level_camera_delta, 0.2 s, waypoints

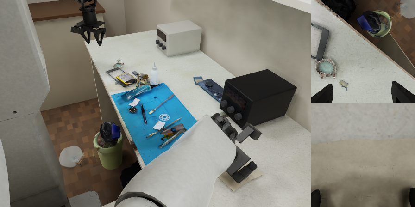R 229 571 442, 43 87 25, 49 0 -87, 89. L -279 453 1038, 1 100 1, -90 1 45, 59. Camera 583, 0 61 79, 100 0 0

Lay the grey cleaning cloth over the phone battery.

R496509498499500501460 L500500500500500500501
